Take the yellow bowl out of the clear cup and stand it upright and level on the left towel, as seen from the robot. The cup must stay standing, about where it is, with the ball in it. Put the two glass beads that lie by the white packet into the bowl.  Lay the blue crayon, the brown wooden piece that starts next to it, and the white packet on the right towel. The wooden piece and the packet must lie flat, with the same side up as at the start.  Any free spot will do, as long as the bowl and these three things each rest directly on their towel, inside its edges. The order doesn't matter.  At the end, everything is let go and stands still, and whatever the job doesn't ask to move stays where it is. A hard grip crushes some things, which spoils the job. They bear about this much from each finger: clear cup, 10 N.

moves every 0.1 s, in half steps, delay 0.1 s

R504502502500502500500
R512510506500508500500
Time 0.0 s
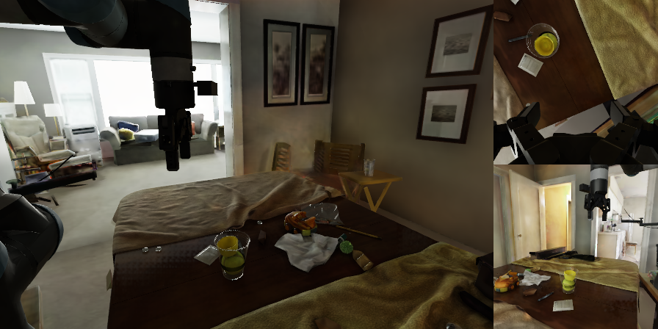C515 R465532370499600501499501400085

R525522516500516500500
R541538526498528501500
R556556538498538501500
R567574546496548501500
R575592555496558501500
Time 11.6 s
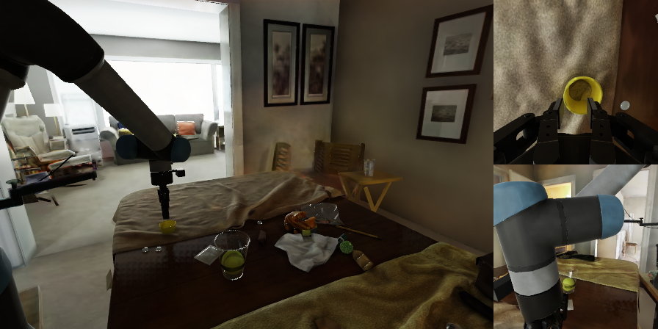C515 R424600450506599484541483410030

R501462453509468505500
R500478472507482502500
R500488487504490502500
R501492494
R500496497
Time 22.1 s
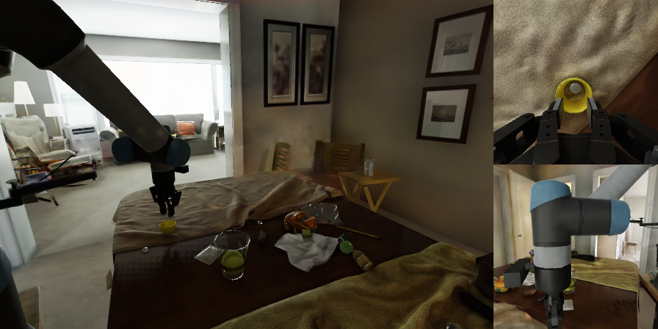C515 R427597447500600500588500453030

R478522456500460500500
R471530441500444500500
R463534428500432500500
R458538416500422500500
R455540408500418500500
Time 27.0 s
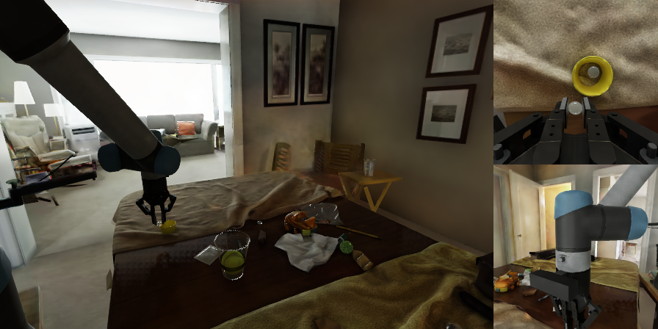C515 R424599440500600500595500531017

R517470540
R508486519
R502494509
R500500503
hold
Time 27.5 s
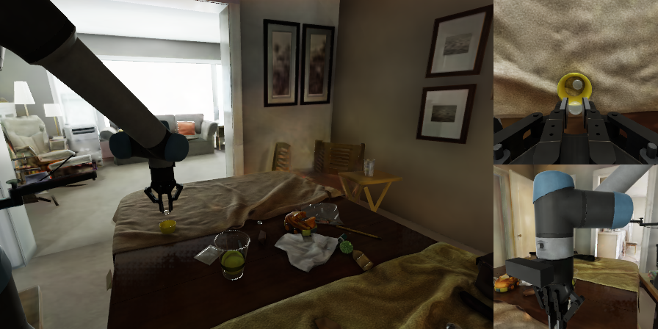C515 R427593446500600500595500531017

R499504498
R499504498
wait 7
R500526500
R500574500
R500600497
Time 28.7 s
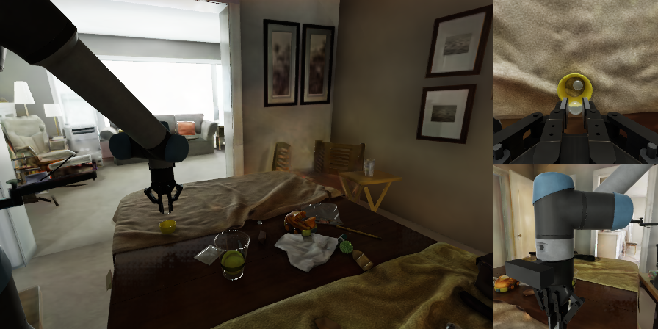C515 R427595446500600500595500530017

R500588497
R500564497
R502536499
R502518499
R500506500
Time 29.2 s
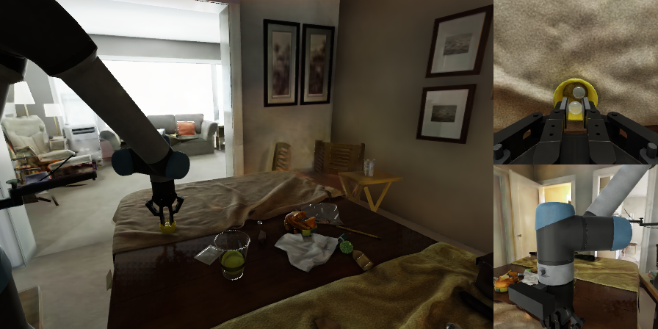C515 R427606446500600500595500530017

R500500500
R500494500
R501492502
R501492502
R501492502
R501492502
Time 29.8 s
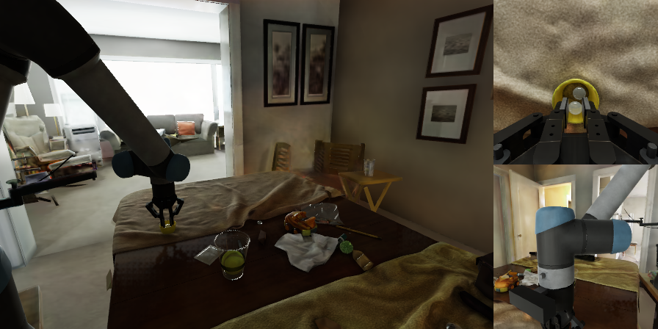C515 R427607446500600500595500531017

R501494502
R501496502
hold
hold
hold
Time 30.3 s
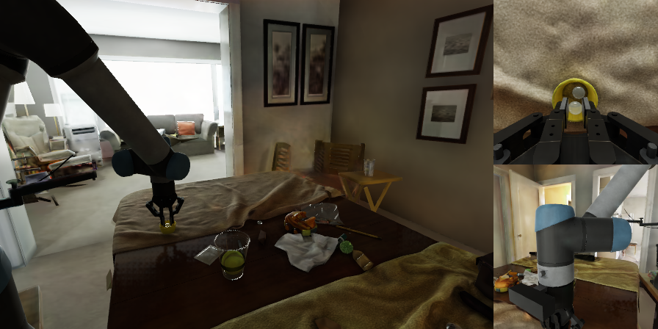C515 R427606446500600500595500531017

hold
R500502500500500500514
R500500500500500500506
R500486500500500500506
R500470500500500500506
R520454487491514502540
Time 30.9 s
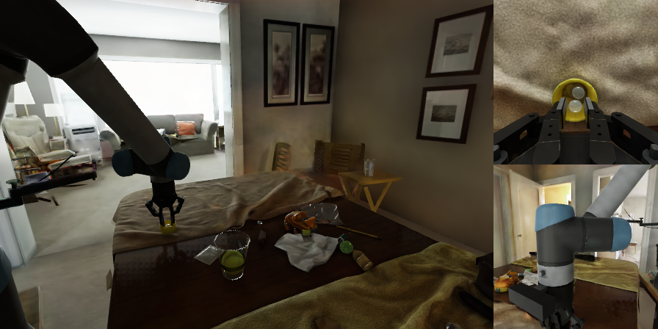C515 R427606446500600500595500531023

R540442470483528504540
R559436458475542504540
R571434448470550504540
R557448457476542502538
R542464469483530501523
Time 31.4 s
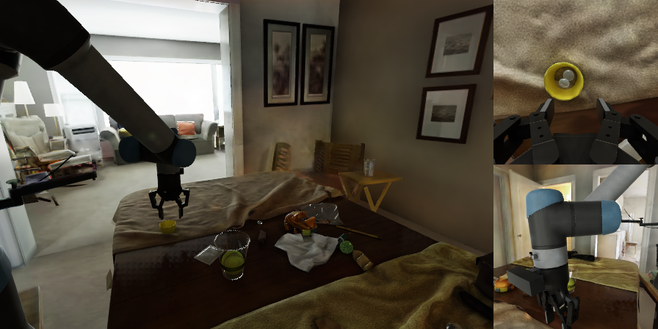C515 R433598442498600492599503516057

R523478481490518500512
R512488490496508501512
R505494496
R502496496
hold
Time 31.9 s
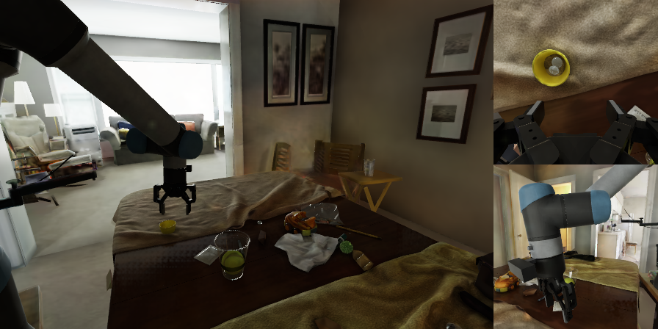C515 R437595439496599486600504506075

hold
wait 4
R521512491493512501500
R575538463478538502500
R640568422458572505500
R693594379442600508500
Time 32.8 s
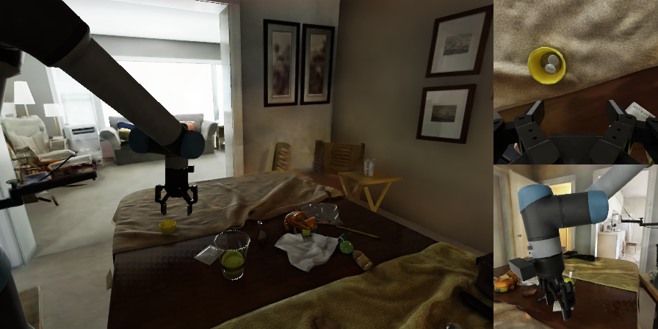C515 R440596437495599484600505500075

R664580392449586507500
R663582377447586507500
R629566392457570507500
R592548419468550505500
R557532447480532503500
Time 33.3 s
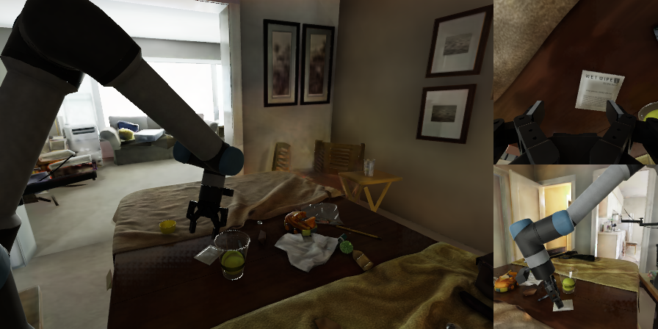C515 R465607421480591464590503456075

R532518469488518502500
R516512485493508501500
R508508494
R505506496
R502504499
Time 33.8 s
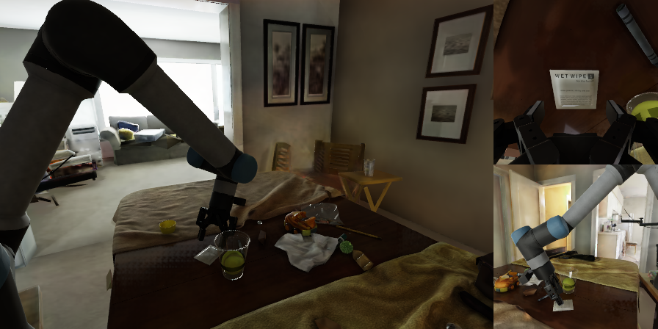C515 R470610416475588461585500447075

hold
hold
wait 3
R496510495
R489532486
R485544481
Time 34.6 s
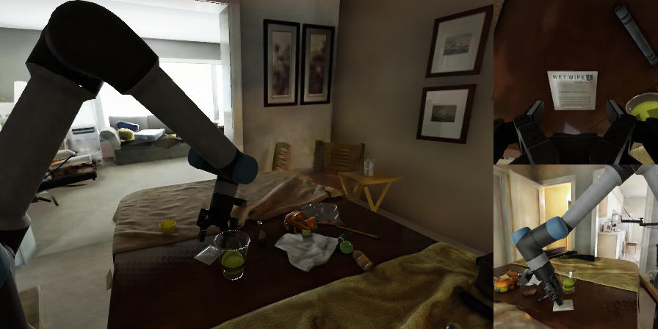C515 R470611416475588460585500447075

R486540483
R492530486
R495518491
R498510494
R499504496
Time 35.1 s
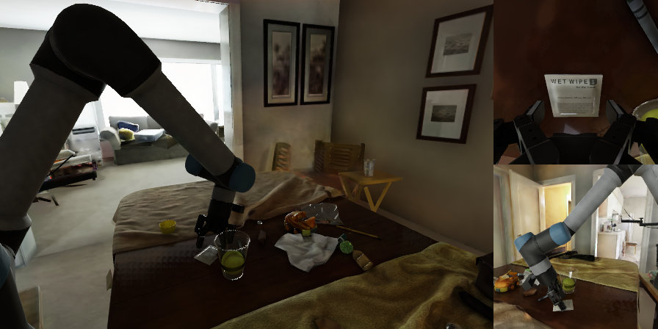C515 R469615414475588460585500447075

R499502496
hold
hold
hold
hold
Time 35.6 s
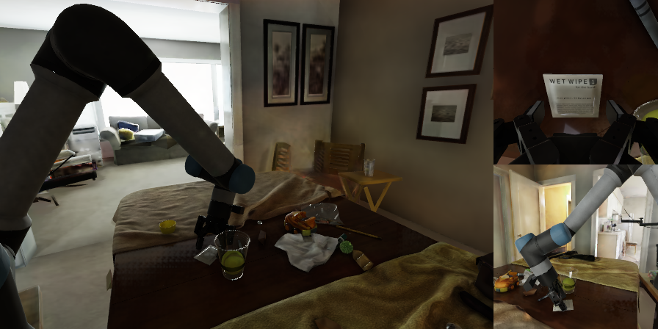C515 R468616413475588460585500447075

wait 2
R500498503500500500491
R500500503500500500491
R500498503500500500481
R501496504500500500481
R502492506500500500489
R502490506500500500490
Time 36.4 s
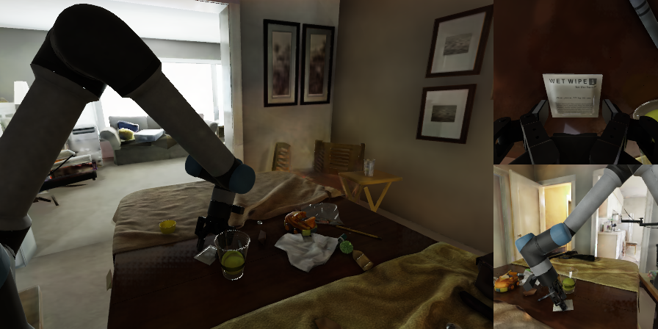C515 R468616413475588460585500447062

R505484509500500500490
R506478511500500500490
R526458533502506499490
R547442555502512499490
R564426577502518499490
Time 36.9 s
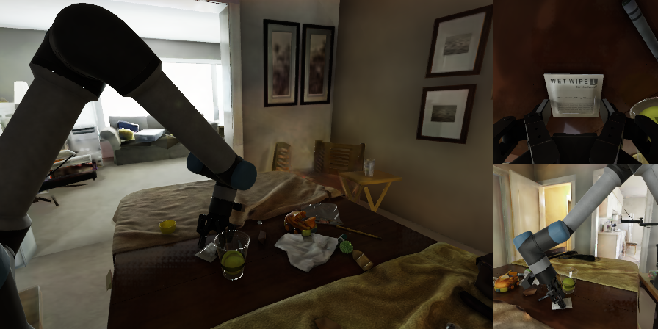C515 R470613415475588460585500447059

R577418590500522500490
R585414596500524500490
R587412599500524500490
R587412599500526500490
R588412601500526500490
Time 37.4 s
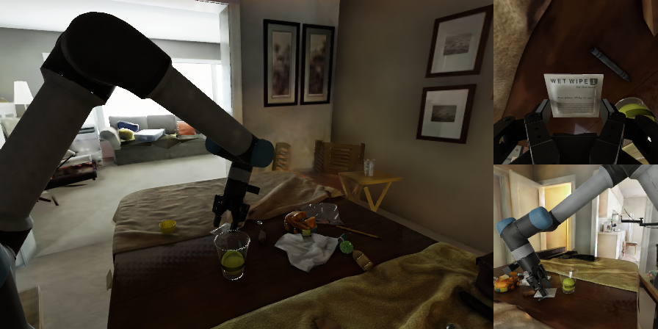C515 R481601428471588463578500438059

R588414601500526500490
R590414600500526503490
R567436574500520503490
R546458551500514503490
R525478528500508500490
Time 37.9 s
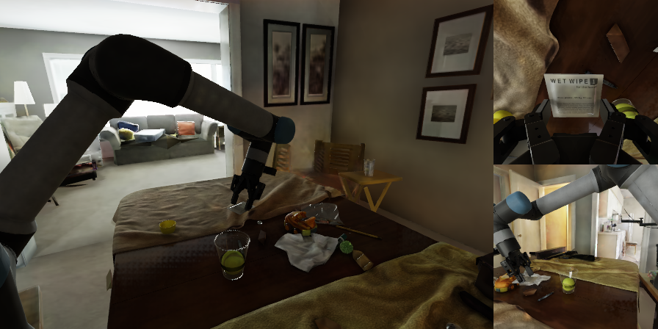C515 R494588443467588467570500429059

R513490513
R505498506
hold
hold
hold
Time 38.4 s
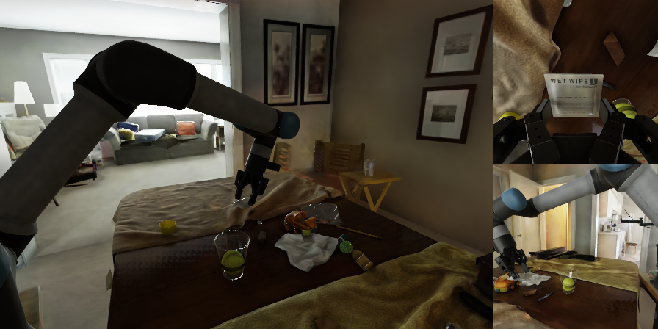C515 R496586445466588468568500427059

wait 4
R509506485
R534518450
R568536392
R599556323503498498490
R619574251
R596560287
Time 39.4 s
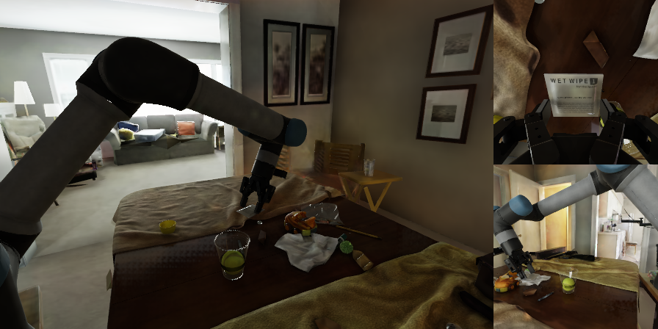C515 R503591434466588468568500427059

R590568244
R558548307
R548558259
R529564219
R518552266
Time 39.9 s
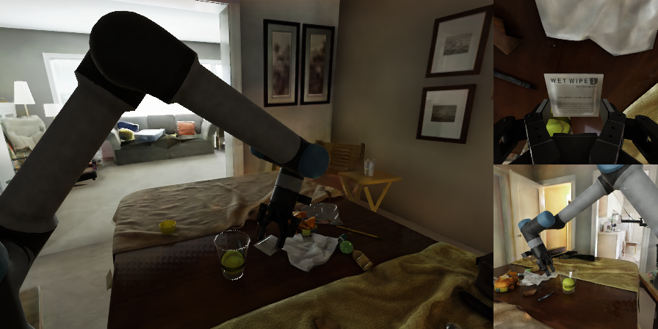C515 R516601400466589469568500427059

R496556239
R471554236497502500490
R470540293
R454536299
R447528325
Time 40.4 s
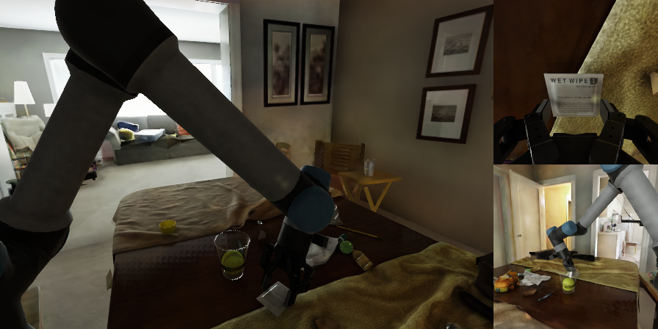C515 R515610362466589469568500427059

R452522359498500501490
R464512401
R478506441
R489500468
R496498485
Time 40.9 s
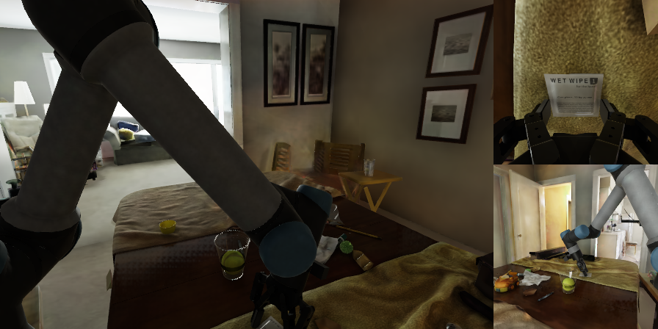C515 R509614343465588468568500426059

R499496493
R502494496
R503494498
R502496499
hold
